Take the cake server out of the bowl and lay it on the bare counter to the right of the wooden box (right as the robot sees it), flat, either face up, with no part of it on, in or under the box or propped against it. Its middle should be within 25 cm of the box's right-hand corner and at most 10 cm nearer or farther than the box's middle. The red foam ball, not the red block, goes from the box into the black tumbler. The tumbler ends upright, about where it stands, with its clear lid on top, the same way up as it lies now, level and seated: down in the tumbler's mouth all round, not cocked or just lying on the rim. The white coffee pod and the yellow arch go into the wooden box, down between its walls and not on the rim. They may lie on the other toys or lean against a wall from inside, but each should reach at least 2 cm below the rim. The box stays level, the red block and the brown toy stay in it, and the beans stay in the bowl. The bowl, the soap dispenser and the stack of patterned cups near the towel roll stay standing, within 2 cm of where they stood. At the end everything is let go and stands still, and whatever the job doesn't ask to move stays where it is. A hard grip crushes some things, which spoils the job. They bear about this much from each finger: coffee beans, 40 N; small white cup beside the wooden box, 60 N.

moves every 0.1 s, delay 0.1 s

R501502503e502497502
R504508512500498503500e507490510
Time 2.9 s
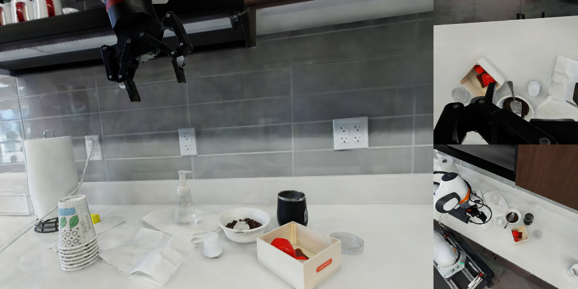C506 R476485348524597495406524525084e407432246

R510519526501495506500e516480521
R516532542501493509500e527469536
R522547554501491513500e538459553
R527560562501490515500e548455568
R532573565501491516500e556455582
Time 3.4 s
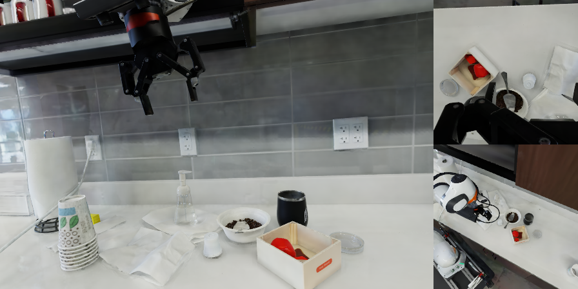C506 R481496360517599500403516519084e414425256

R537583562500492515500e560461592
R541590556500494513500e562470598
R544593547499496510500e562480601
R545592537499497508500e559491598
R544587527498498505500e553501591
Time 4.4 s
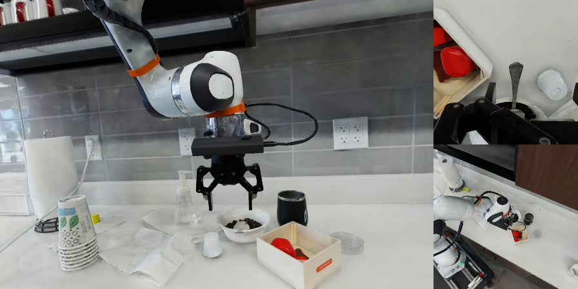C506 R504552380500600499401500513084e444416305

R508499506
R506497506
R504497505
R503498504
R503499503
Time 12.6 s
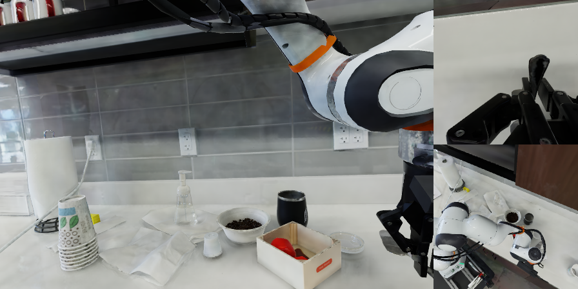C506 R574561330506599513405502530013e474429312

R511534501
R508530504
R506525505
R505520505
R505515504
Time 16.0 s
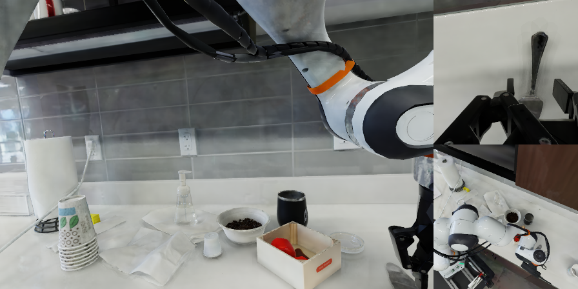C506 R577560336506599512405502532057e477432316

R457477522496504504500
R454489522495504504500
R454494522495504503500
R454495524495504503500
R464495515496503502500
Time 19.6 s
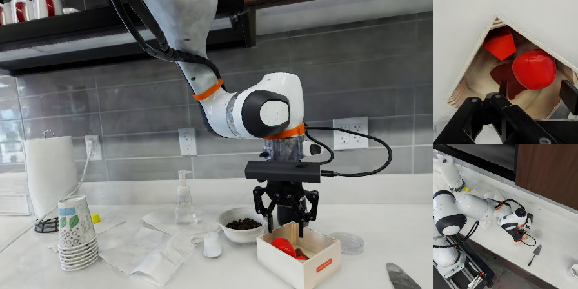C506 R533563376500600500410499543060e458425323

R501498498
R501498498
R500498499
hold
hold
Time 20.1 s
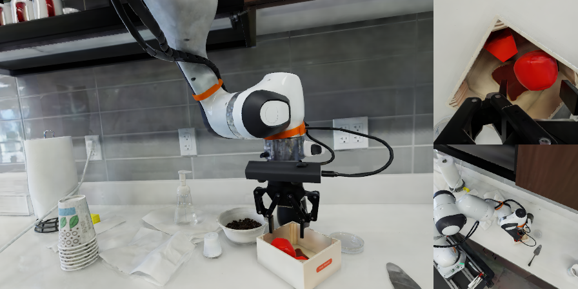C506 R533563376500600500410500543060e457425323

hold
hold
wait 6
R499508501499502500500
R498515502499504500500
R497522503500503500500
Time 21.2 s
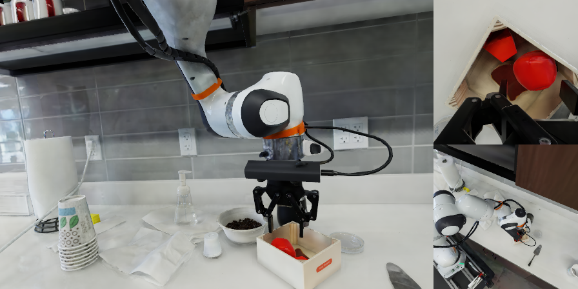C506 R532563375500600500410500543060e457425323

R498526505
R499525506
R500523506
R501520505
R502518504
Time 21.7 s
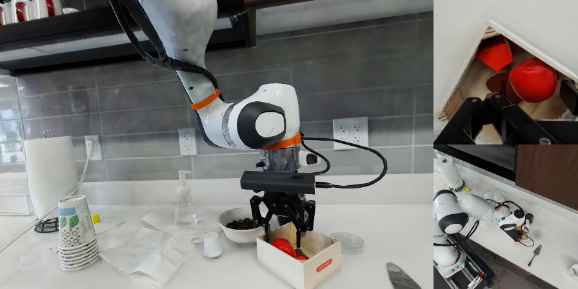C506 R531569375500600499410501544060e459427326

R502517504
R503517504
R503517503
R503516503
R503513503
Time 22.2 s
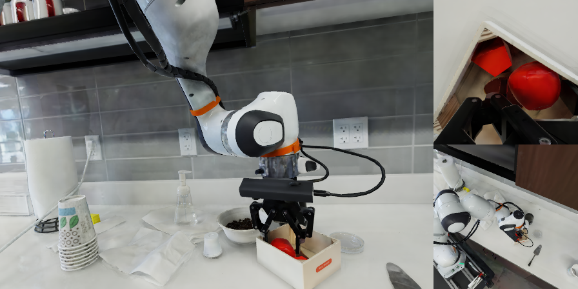C506 R531572375500600499411501545060e460428328

R503510504
R503508504
R503507504
R503507503
R503505503
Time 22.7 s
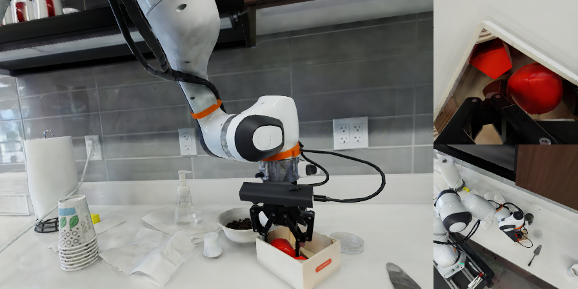C506 R530575375500600500411500545060e460429329

R503503503
R503501503
R502499502
hold
hold
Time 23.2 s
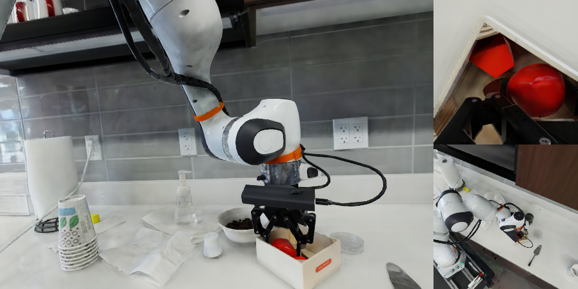C506 R531575376500600500411500545060e461430330

hold
hold
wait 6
R499499499499501500460
R499499499499501500460
R499499499499501500460
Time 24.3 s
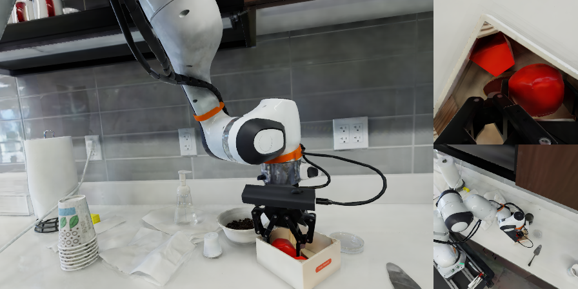C506 R532575376500600500411500545049e461430330

R499499499499500500460
R499500499499500500460
R499500499499500500460
hold
hold
hold
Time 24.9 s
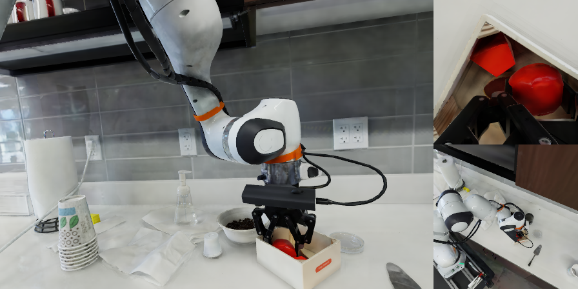C506 R532575376500600500411500545049e461430330

hold
hold
hold
hold
hold
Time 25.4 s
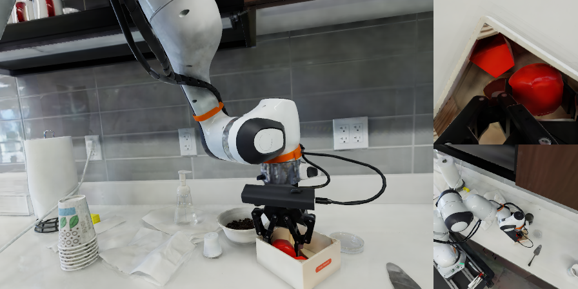C506 R531575376500600499411500545049e460428328

R501477503
R503454506
R505436512501499500490
R506427517502497500490
R507435521502491500490
R509448523502487500490
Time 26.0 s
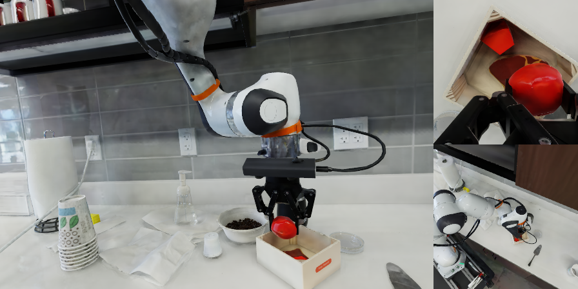C506 R534554380500600499409501541049e456424323

R512463527501481500490
R514474531500476501490
R517482535500473501490
R519487538500471500490
R522493540500471500490
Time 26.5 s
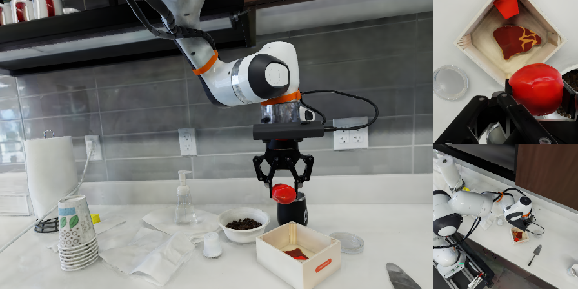C506 R536543389500600500402500518049e456424321

R524496540500470500490
R525499541500470501490
R526501542500470501490
R521503533501478501490
R520505532501480501490
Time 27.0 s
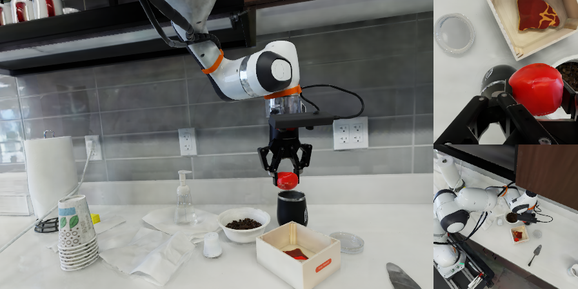C506 R542541401501600499401501485049e459428328

R517505530501481501490
R516504530501482502490
R514504525502486502490
R513507521502488502490
R511510518502490502490
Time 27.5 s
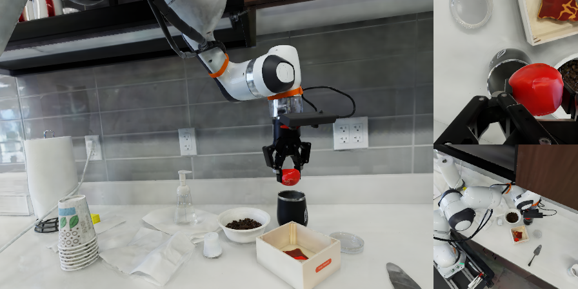C506 R546541408501600498405501468049e463433333

R509512517502491502490
R508512516502492502490
R507512516502492502490
R507511516503492502490
R507511515503493502490
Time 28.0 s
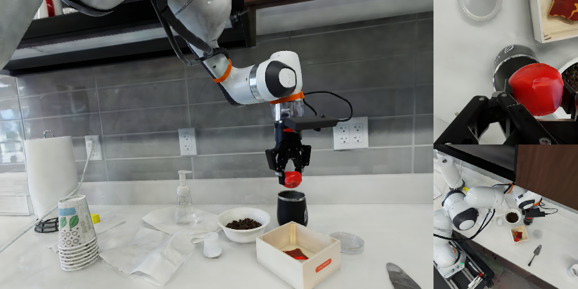C506 R548544410501600497407500462049e465435335

R506508513503494502490
R506506512503496501490
R505505511503496501490
R504504510503497502490
R504504510503497502490
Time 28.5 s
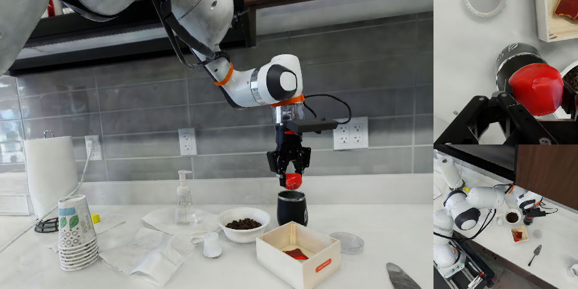C506 R548545411501600497408500460049e466437336

R504504509503497502490
R503504508503498502490
R502503506
R501501504
R500500503
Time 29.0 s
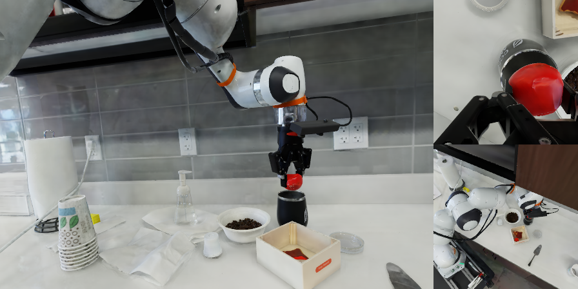C506 R550546413500600500409500458049e468438337

R499499501
hold
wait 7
R498504499
R498509499
R498512499
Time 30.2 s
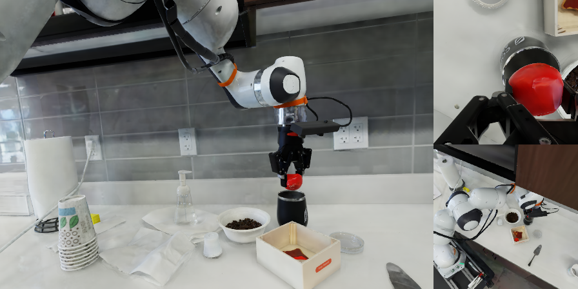C506 R549547414499600500409499458049e468439337

R498514500
R499514501
R500514503
R501513504
R501512504
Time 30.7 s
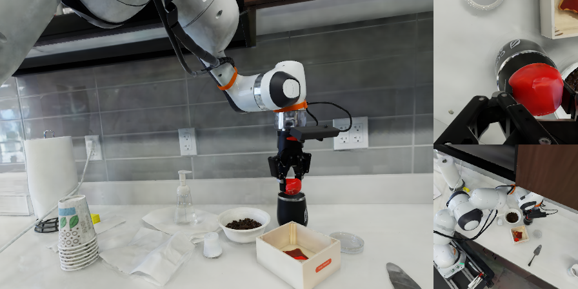C506 R548550413498600499409498458049e468439338

R502510504
R502508504501500498516
R502506504501500498516
R502505504501500498516
R502505504502500497511
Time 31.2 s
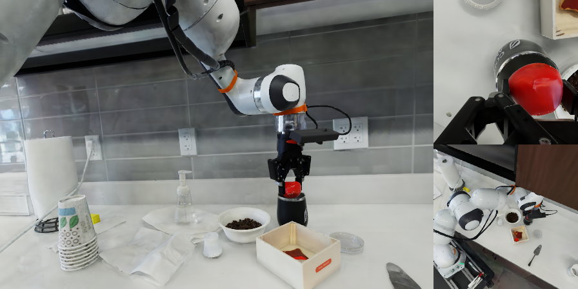C506 R548551413498600498409497458064e468440338

R503505504502500497500
R502504503
R500503501
hold
hold
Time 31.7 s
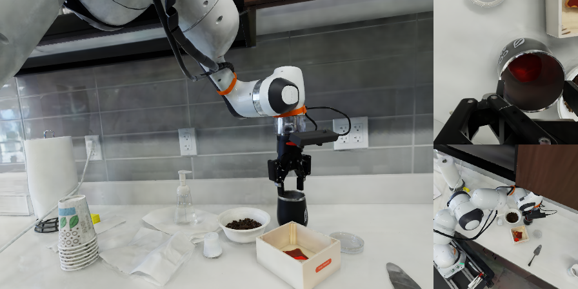C506 R548553414500600500409500458065e468440338

hold
hold
hold
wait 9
R512489494499493500468
R524479489499486500468
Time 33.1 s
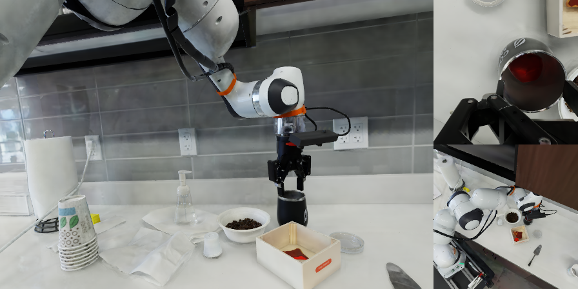C506 R550552414501600500410501456058e469440338

R537481484499482501471
R545487480499481502481
R548496478499482502491
R539503484499485502500
R538512488498485502500
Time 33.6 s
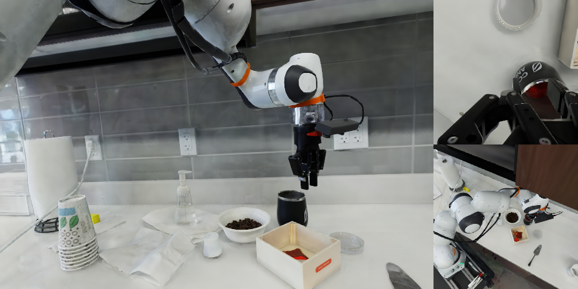C506 R563546406502600501419503442033e473441336

R538517490498484503500
R540518490498484503500
R537528491499486503500
R533537493499488503500
R525539496499490503500
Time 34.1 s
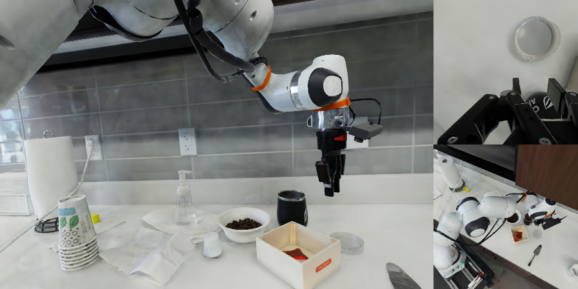C506 R575554400502600500428501430034e481448336

R517539501499493502500
R512536505500495501500
R510531507501496501500
R509526507501496501500
R509522506502496501500
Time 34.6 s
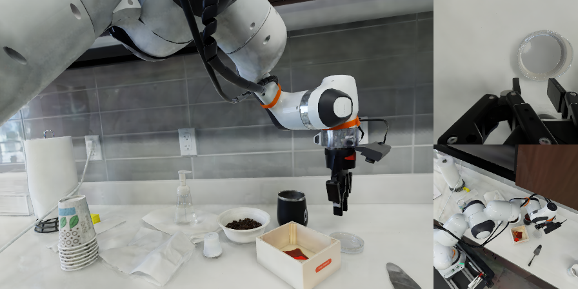C506 R577564399500600498430499428034e485454338

R509519505502497500500
R509517505502497500500
R508516505502497501500
R507516505502497501500
R507516505502497501500
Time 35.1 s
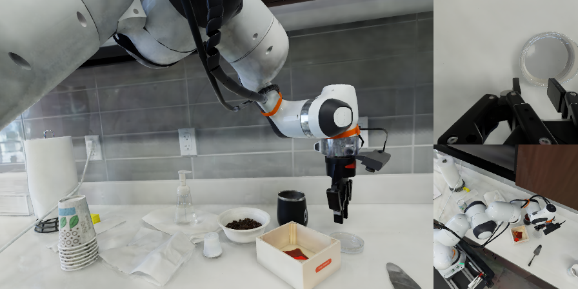C506 R577568399501600498431499428034e486456339

R508514504502497501500
R508511504502497501500
R508508505502497501500
R507506505502497501500
R507506505502497501500
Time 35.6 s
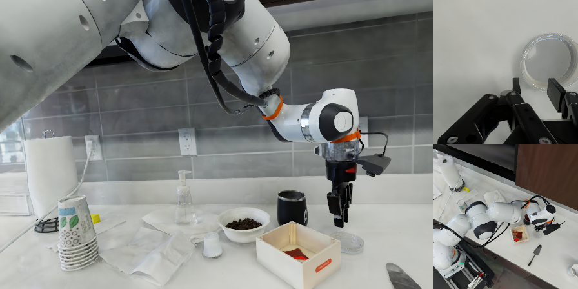C506 R578570400500600499431499427034e487458339

R506506504
R504505502
R502503501
hold
R498499501
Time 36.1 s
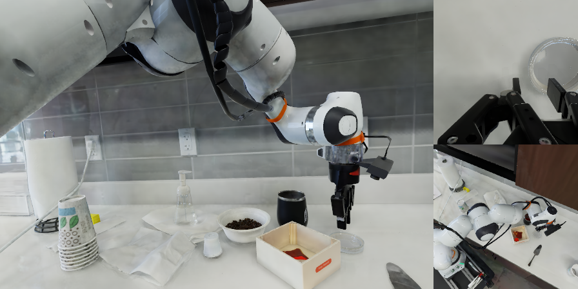C506 R580572401500600500433500426034e488460338

R497498500
R497498499
R497498498
R497498498
R497498498
R497498498
R498498498
R498498499
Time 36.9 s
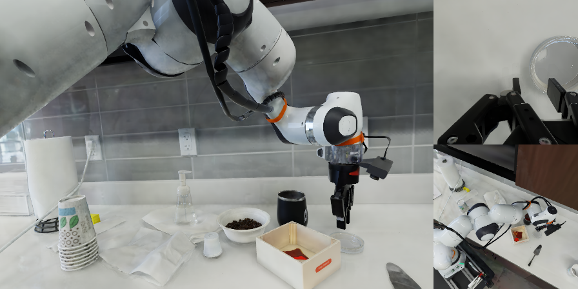C506 R579572401500600500433500426034e488461338

R499498499
R499498499
R499498499
hold
hold
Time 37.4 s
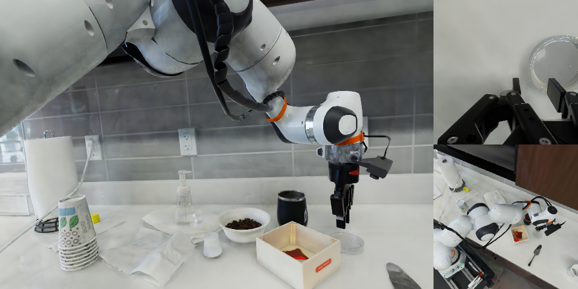C506 R579572401500600500433500426034e488460338

hold
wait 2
R502505495
R505508491
R507509490
R508509492
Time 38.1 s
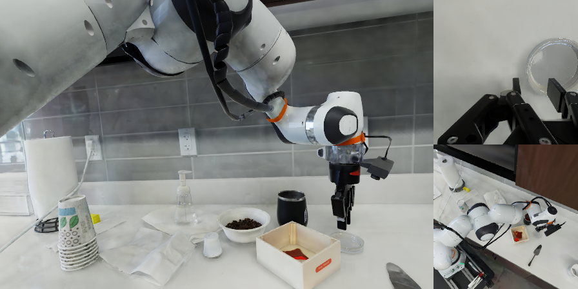C506 R580573399499600499432499426034e488460338

R507510496
R506512499
R506514501
R506516502
R507515503
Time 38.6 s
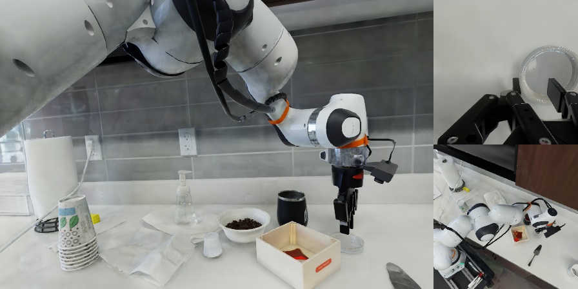C506 R579575397498600498432497427034e489461338

R508513504503499498500
R509512505503499498500
R509510505503499498500
R509509505503499498500
R509508505503499498500
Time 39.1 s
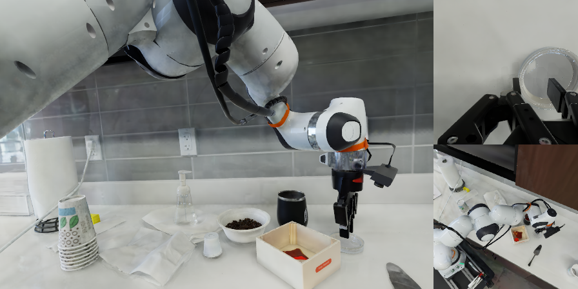C506 R579576396498600497432497427034e489461338

R509508505503499498500
R509508505503499498466
R509508505503499498466
R508507505503499498469
R505506504502500499479
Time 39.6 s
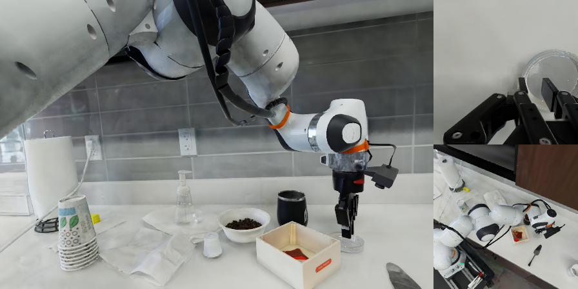C506 R581577397500600499432500426006e489462338

R502506503501500500489
R500506501
R500505501
R500505501
R500505501
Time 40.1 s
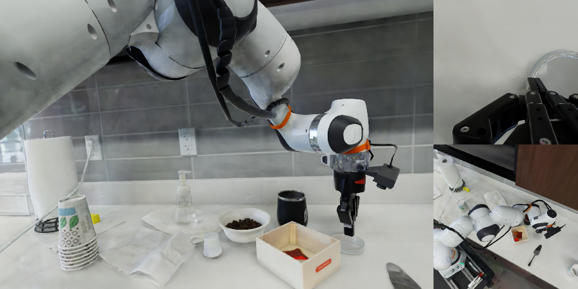C506 R582577397501600500432500426000e490462338

R500505501
R499505501
R499505501
R499505500
R498505500
R498505500
R498505500
R498505500
R498505500
R498505500
R498505500
R498505500
R498505500
R498505500
R498505500
R498505500
R498505500
R498501500
R498498500
R498496500
R498494500
R498492500
R498491500
R498491500500500501534
R498491500500500501534
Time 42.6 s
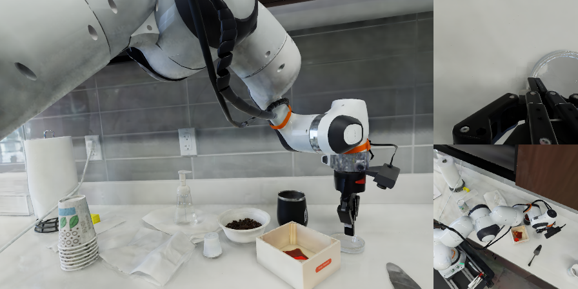C506 R582577398501600500432501426003e490463338

R498492499500500501531
R498492499500500501521
R498491499500500501512
R498490500
R498490500
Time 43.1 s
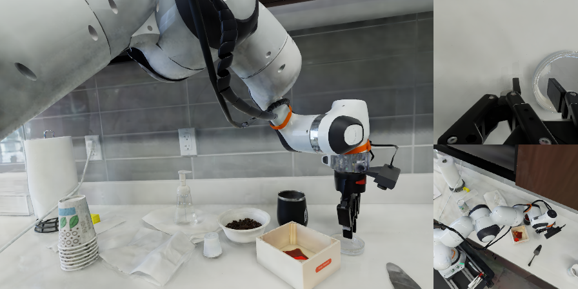C506 R582577398501600500432501426034e490462338

R497491499
R497493498
R497496498
R497499498
R498501498
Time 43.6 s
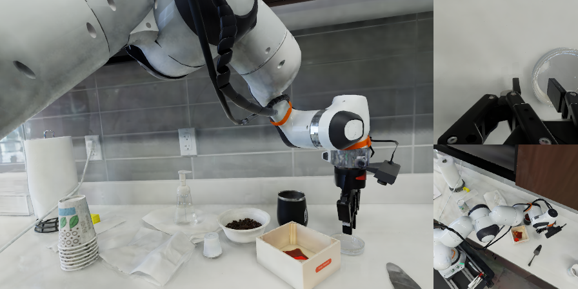C506 R582574398500600500432500426034e490462338

R498502499
R498505499
R499507499
R500508499
R501509500
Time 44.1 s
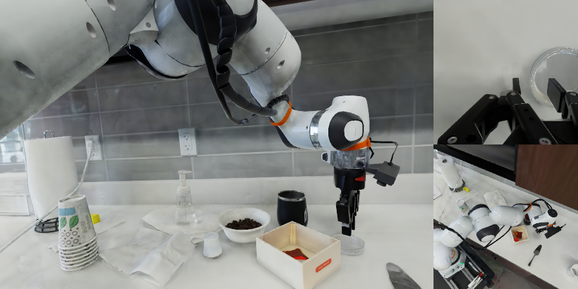C506 R581576397499600500432499426034e490462338

R502511501
R503511502
R504510503
R505508503
R506507503
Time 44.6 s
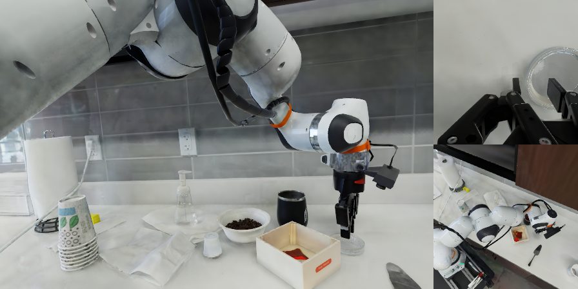C506 R580577397498600499432498426034e490462338

R506506503
R506506504
R506505503
R505503503
R504501503
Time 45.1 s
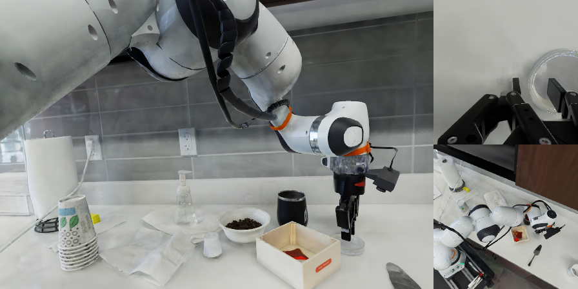C506 R581579397499600500432500426034e490463338

R503499502
R502498502
R501499501
hold
hold
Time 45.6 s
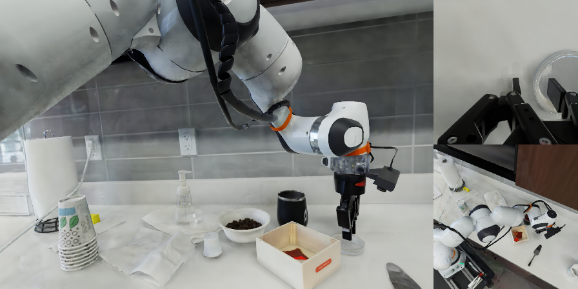C506 R582578398500600501432501426034e490463338

hold
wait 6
R499499499499500500466
R499499499499500500466
R499499499499500500469
R499499499499500500479
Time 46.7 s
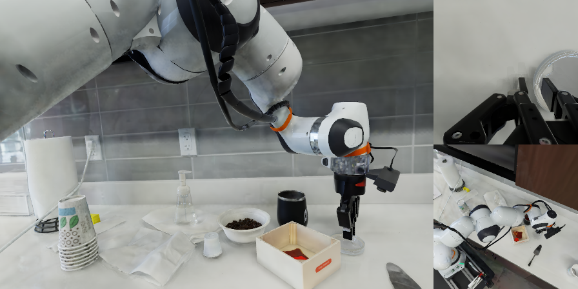C506 R582579398500600500432500426011e490464338

R499499499499500500489
R499500499499500500492
R499500499499500500492
R499500499499500500492
hold
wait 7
